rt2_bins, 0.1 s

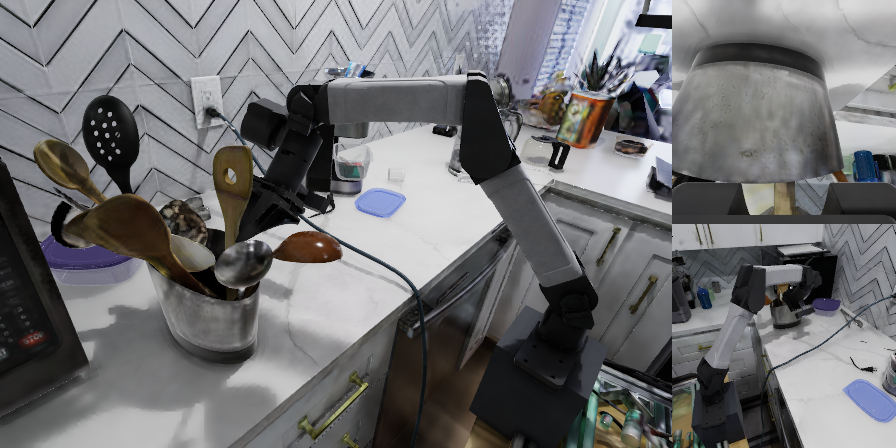R 387 354 187, -13 69 -71, -97 -22 -4, 16. Camera -6 583 474, 57 -64 -52, -72 -69 6

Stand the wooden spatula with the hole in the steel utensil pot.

0 128 128 128 128 128 128 255
